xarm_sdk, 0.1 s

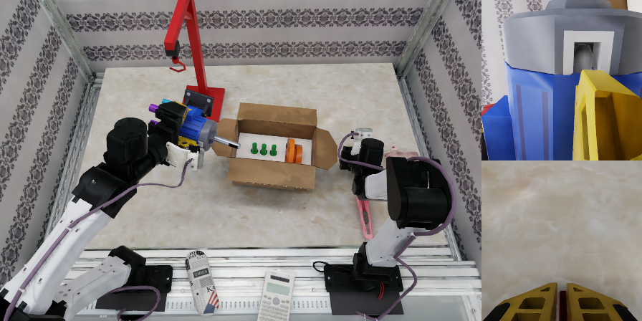R 389 -331 30, 83 -4 -55, -5 -100 0, 5. L 282 149 316, 82 -45 -37, -32 18 -93, 86. Camera -169 3 956, 49 2 -87, 0 -100 -2
right.set_servo_cartesian([388.7, -331.3, 30.0, -179.8, -56.4, -3.2])
right.set_gripper_position(47)
left.set_servo_cartesian([282.0, 149.2, 315.9, -111.6, 0.1, -118.8])
left.set_gripper_position(786)

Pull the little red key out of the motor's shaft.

right.set_servo_cartesian([405.2, -328.2, 45.4, -180.3, -59.5, -2.8])
right.set_gripper_position(0)
left.set_servo_cartesian([283.7, 149.0, 318.8, -110.7, 0.0, -118.5])
left.set_gripper_position(418)
